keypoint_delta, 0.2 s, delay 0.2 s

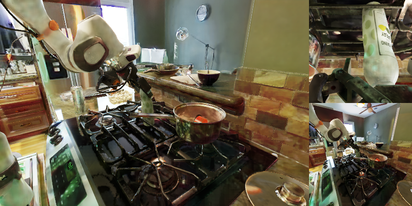R -41 213 677, 48 81 34, -57 0 82, 87. Camera 387, 0 35 94, 100 1 0

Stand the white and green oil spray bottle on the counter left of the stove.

R500500499497500504502500497
